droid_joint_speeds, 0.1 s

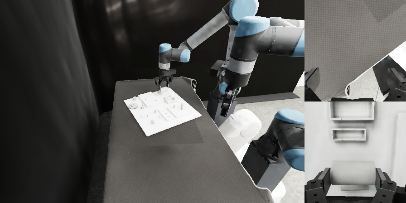R joints -208 -85 129 -134 -90 -136, 435 -329 75, 0 0 -100, 95 31 0, 54. L joints -204 -118 116 -88 -90 17, 325 253 311, 0 0 -100, -66 -75 0, 85. Camera 672 709 696, -12 -81 -57, -99 15 -1

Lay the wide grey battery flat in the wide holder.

[0.10, -0.05, 0.06, 0.00, 0.00, 0.10, 0.84, 0.00, 0.00, 0.00, 0.00, 0.00, 0.00, 0.00]
